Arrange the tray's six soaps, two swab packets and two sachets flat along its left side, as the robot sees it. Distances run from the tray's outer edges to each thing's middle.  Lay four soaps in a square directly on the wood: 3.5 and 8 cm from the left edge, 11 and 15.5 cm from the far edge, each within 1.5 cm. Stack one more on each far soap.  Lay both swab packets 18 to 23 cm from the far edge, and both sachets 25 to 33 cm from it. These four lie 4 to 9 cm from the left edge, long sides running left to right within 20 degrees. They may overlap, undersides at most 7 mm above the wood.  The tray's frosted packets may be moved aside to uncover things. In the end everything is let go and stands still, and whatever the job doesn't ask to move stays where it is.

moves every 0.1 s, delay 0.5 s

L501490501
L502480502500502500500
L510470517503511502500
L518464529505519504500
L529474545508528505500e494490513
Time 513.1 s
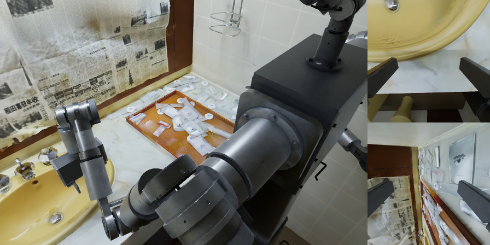C542 R581689511433537564526593474080e660666387 L420689380500600500572500569080e455665334

L537486556511535505500e495494507
L545495561512541504500
L549499565514545503500
L550500565514544500500
L549500564513543498500
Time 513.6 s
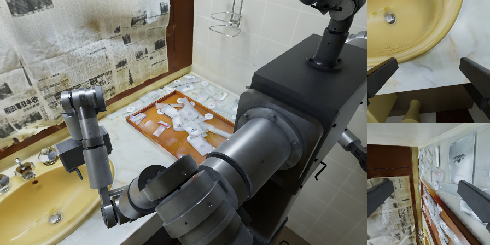C542 R581688511433537564526593474080e660666387 L426677388497600506584499554080e454661340

L543499558511538497500
L538499550509533496500
L527499535506524496500
L517499522503514497500
L509499511501507498500
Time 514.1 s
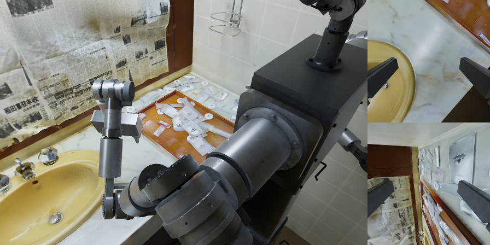C542 R581688511433537564526593474080e660666387 L452675426510594533595500470080e453658345

L503499502
hold
hold
hold
L503504510498500502466
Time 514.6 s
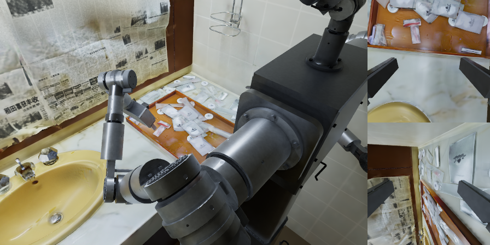C542 R581688511433537564526593474080e660666387 L464675443528589536578500437080e453653352

L505508520496498504466
L512520536493496505484
L515531549491494507500
L518540552490494507500e518466543
L518545551490494507500e521458546
L509544535492496506500
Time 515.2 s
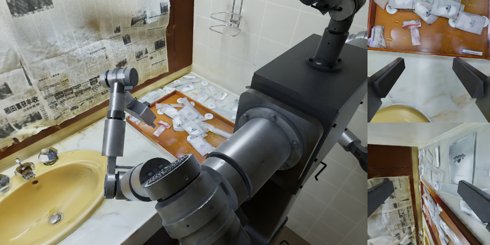C542 R581688511433537564526593474080e660666387 L465676446527590534578500437056e454651356

L509540523495498503500
L506529511
L505520502e501494504
L501510500e495497500
L497503498
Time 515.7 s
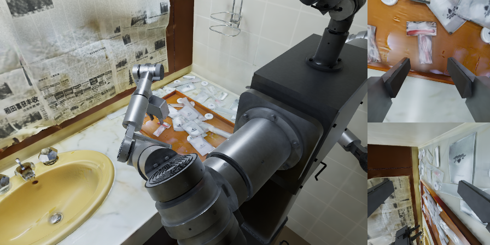C542 R581688511433537564526593474080e660666387 L472698471513597520585500447047e464637375

hold
hold
hold
hold
L499505501
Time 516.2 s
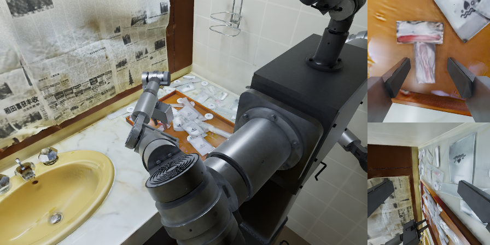C542 R581688511433537564526593474080e660666387 L474708474512598518585500448047e468632380

L497510501
L498514500
L499516500
L500512500
L501507500
L501503500
hold
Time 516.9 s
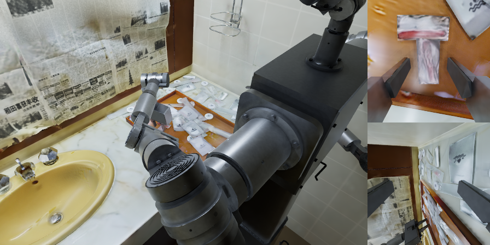C542 R581688511433537564526593474080e660666387 L472712474511598518585500448047e469632381

hold
hold
L501499499
L500497499
L500498500500500501474
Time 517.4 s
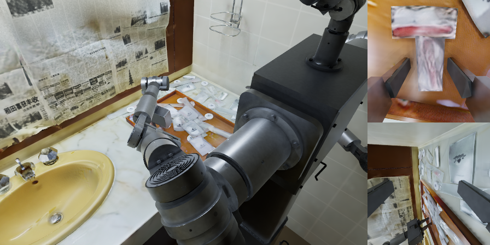C542 R581688511433537564526593474080e660666387 L472715474511598518585500448047e470632381

L500499500500500501474
L500500500500501500490
L500500500500500500491
L500500500500500500491
L501500500500500500492
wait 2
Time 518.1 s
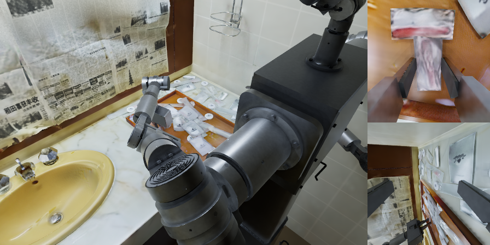C542 R581688511433537564526593474080e660666387 L472714474511598518585501447031e470632381

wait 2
L499492501
L499484502
L508480492500503500490
L516479481500506500490
L523493471501509499490
L527503466500510499490e488531473
L525513467499509500490e494528477
L521516473500508500490
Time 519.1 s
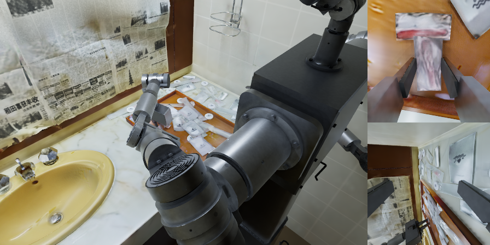C542 R581688511433537564526593474080e660666387 L473710474510598518584501447030e469633380

L512516484500504500490
L503515494
L501511499
L501507499e508506499
L500503500500500500514e507505499
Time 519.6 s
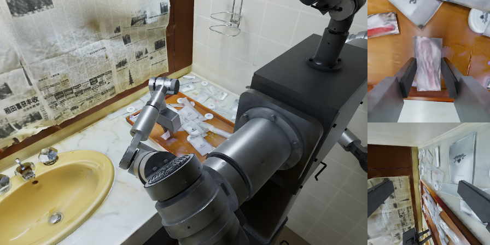C542 R581688511433537564526593474080e660666387 L485708460514598516575500434030e464645370

L502501500500500499509
hold
hold
hold
hold
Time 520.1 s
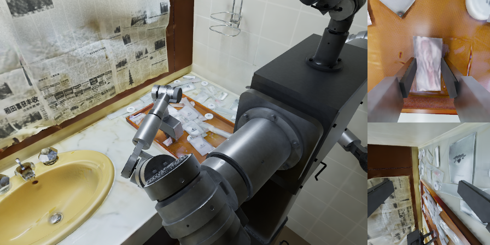C542 R581688511433537564526593474080e660666387 L486713457514598516574501433034e465650367

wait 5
L500492501
L500484501
L505479492500502500500
L511477482499503501500
L518484469499504501540
L523493458499506502540
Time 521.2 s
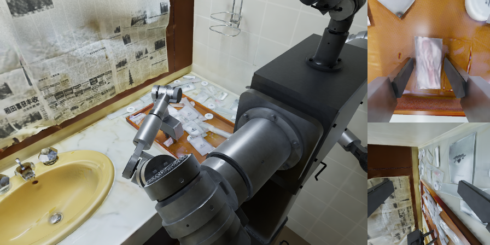C542 R581688511433537564526593474080e660666387 L486713457514598516574500433039e466650367

L526502451498507502522e512531475
L528507450498507502500e519533474
L528510459498505500500
L521511466498504501500
L511509481
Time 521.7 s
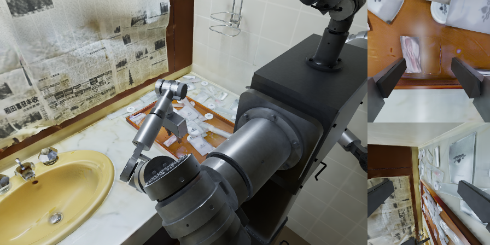C542 R581688511433537564526593474080e660666387 L493703447513598514570500429069e465652364

L504507492e517513492
L500503498e516510495
L505501499
hold
hold
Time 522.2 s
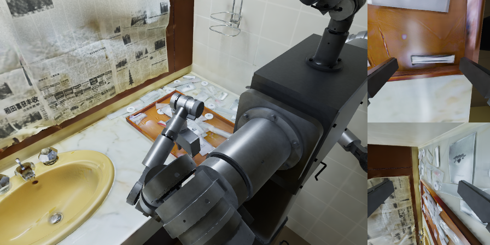C542 R581688511433537564526593474080e660666387 L504707427511599509563500422079e470664353

hold
L502505501
L504510503
L503515502
L502516501e514509493
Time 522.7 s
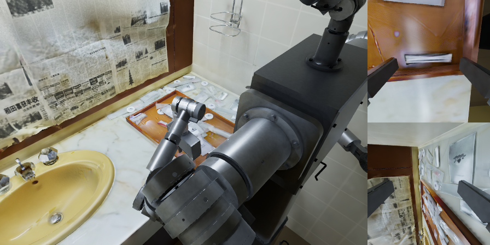C542 R581688511433537564526593474080e660666387 L504708426511599509563500422079e474667351

L501512499e516510494
L504508499
L501503499
hold
hold
hold
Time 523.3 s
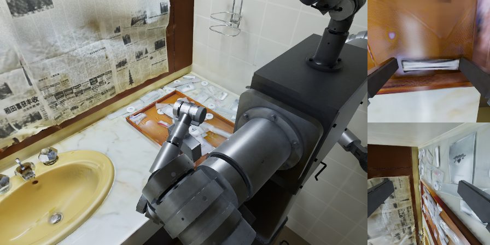C542 R581688511433537564526593474080e660666387 L505713427510599509563501422079e477669350

L500500500500500500482
L500500500500501500482
L500500500500501500492
L500500500500500500494
L500500500500500500494
L500500500500500500494
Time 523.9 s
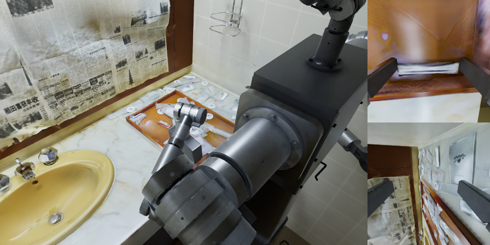C542 R581688511433537564526593474080e660666387 L506715427511599509563500423069e479670350

L500500500500500500504
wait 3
L501490501
L501480503
L495475510501492500500
L489474515501484500500
L483483526501472500500
L479492535501462500500
L476497540500456499500
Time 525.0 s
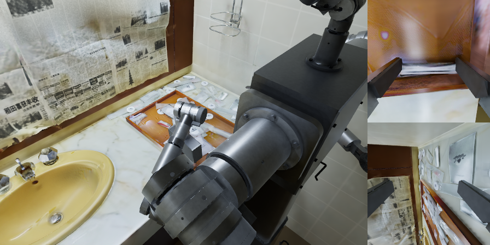C542 R581688511433537564526593474080e660666387 L506713426511599508563500422067e479670351

L473498546500452499500e506478528
L472499547500451500500e498472531
L468499547500451501500
L473501542500456501500
L473502537500462502500
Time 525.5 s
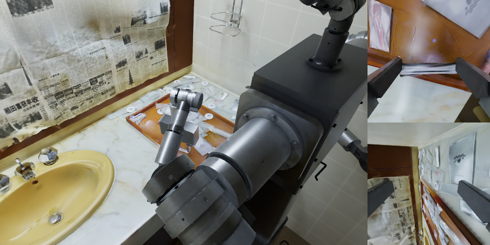C542 R581688511433537564526593474080e660666387 L497705438505599513593500463067e483665359

L477502526500473502500
L482499518500483502500
L491498509500492501500
L494497503
hold
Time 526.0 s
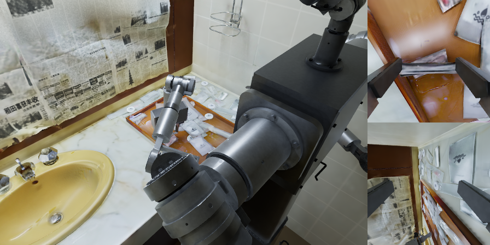C542 R581688511433537564526593474080e660666387 L482707463494599512583499556067e480648375

hold
hold
hold
L501504499
L501509499
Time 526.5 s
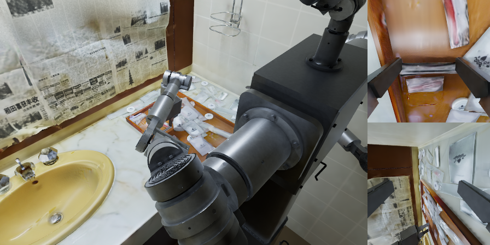C542 R581688511433537564526593474080e660666387 L478707468490599511573500568067e475638381

L501513499
L500515498
L500511498
L500507499
L500503500500500500514
L500501500500500500510
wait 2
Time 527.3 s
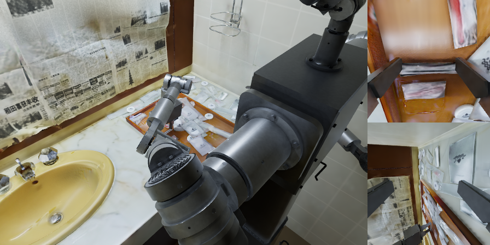C542 R581688511433537564526593474080e660666387 L478712468491599511573499568067e476639380

hold
hold
hold
hold
hold
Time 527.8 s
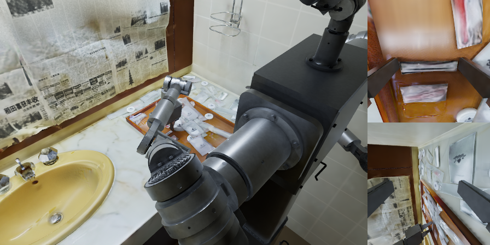C542 R581688511433537564526593474080e660666387 L478713467491599511573500568077e476639380

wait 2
L498489499
L497479499
L494466494
L490458487
L477460473
L466464460500499499500
L455480448500497499500
L451493443
L449501438499498500500
L449502438498498499500
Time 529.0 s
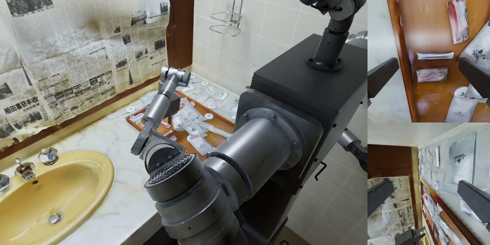C542 R581688511433537564526593474080e660666387 L475698462490599510574500567077e470639377

L454503444499497499500
L459503449
L471502462
L480502474
L490501488
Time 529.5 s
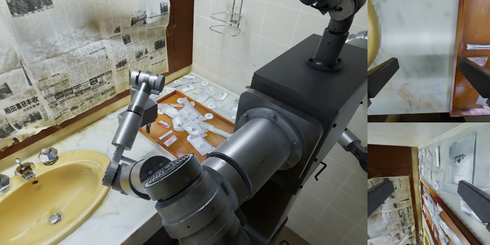C542 R581688511433537564526593474080e660666387 L453690435492599510572499569077e452648358

L496500496
hold
hold
R494500499500499500500e498502502
R478501494500495500500e492506507
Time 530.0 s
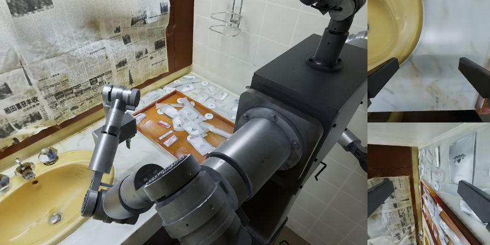C542 R581688511433537564526593474080e660666387 L437691416492599509570499571077e443653340

R457501488500489500500e484512514
R437500482500484500500e476518522
R421496475500480500500e468521529
R410491467502475499500e461522535
R405486461504472497500e454521541
R406483456506470495500e448518547
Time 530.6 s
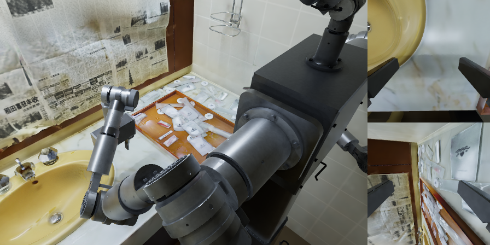C542 R573690508428538558529593475080e656669391 L437691415492599509570499571077e442653339

R413479454509469493500e445513550
R422479453513469489500e441507554
R435479459516470486500e440499556
R450481468518472484500e439492557
R464481482520476482500e440484556
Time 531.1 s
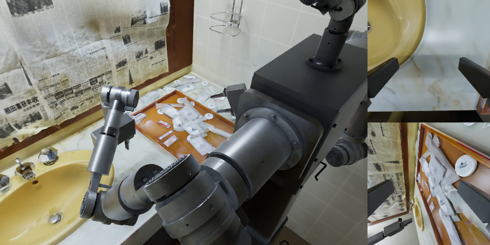C542 R533689491413542525541591492080e639677406 L437691415492599509570499571077e442653339

R476480495522481480500e443477554
R486477508523486479500e446471551
R495474519523490480500e453468545
R501470526522494482500e458465541
R506467529520498484500e465465535
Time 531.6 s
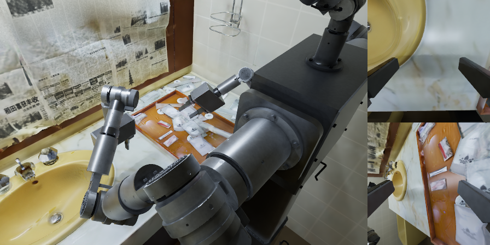C542 R501684469424565492557572539080e610678433 L437691415492599509570499571077e442653339

R508468528518501486500e470467529
R508470524515503489500e477471523
R507476518511502492500e483478516
R503484511506501496500e490486509
R500493504e496494504
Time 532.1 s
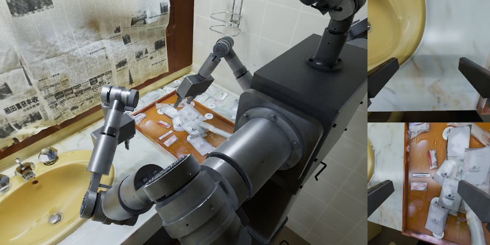C542 R499674476456589509566525571080e585664456 L437691415492599509570499571077e442653339

hold
hold
hold
hold
R494506500499499499466
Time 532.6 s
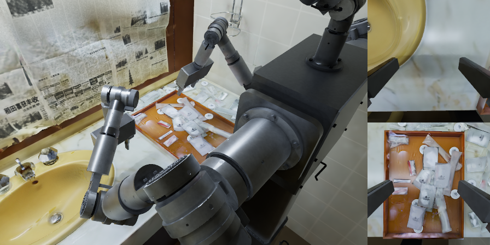C542 R502663485471592528570500571080e576653465 L437691415492599509570499571077e442653339

R487513500498499498466
R477526500497497497484
R469536500496495496500
R466546500495495494500e493491502
R463550499495495494500e489485503
R467551501496495494500
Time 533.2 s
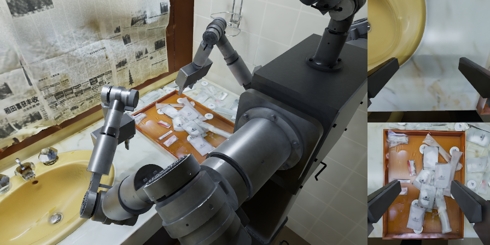C542 R501665485472592527570500572056e575652465 L437691415492599509570499571077e442653339

R470551500497496494500
R480545499498497496500
R489539498498498498500
R496529499
R500520499
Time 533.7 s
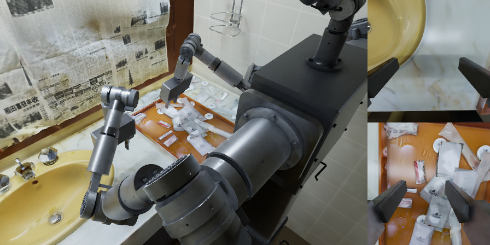C542 R483687485478596518563501577048e572649465 L437691415492599509570499571077e442653339

R500510499
R501503499
hold
hold
R500505501501498500500
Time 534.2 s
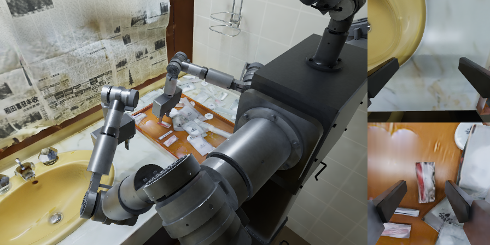C542 R475707486481597514560500580047e568644463 L437691415492599509570499571077e442653339

R500510502501496500500
R501514501500496500500
R501516501
R501512501
R501507500
R501503500
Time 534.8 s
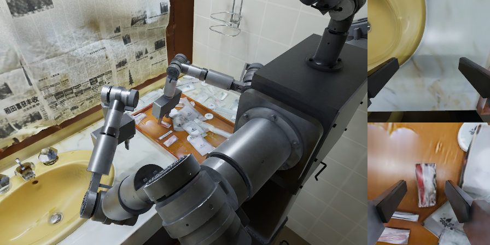C542 R475709485480597514558500582047e568645463 L437691415492599509570499571077e442653339

hold
hold
hold
hold
hold
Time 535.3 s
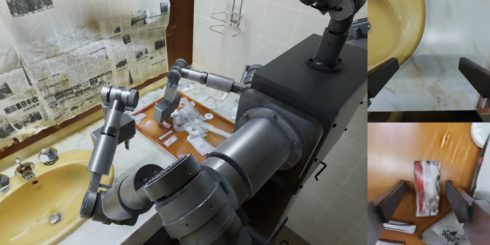C542 R475714485480597513556500583047e569646463 L437691415492599509570499571077e442653339

R500499500
R500499500500500500474
R499500500500500500474
R500500500500500500490
R500499500500500500492
R500499500500500500492
R500500500500500500492
hold
